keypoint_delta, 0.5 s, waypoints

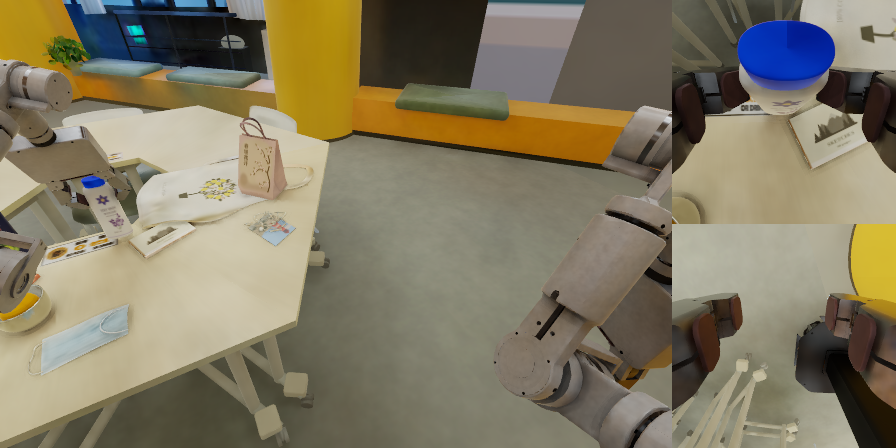R 440 615 301, 0 100 1, 2 1 -100, 101. L -684 526 770, -22 87 45, 91 1 42, 54. Base. Camera 677, -1 63 78, 100 1 0

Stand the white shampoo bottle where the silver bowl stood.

R500500500500500500499500500 L499487493513500498516501517 B500500498
